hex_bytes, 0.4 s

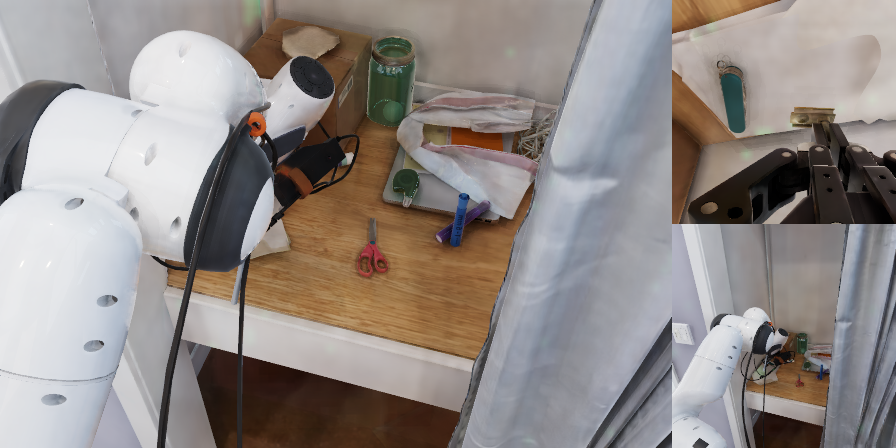R -167 798 849, -40 85 33, -61 2 -79, 8. Camera 877, 0 74 68, 100 0 0

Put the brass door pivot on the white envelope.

7537619647C67FE789FF7
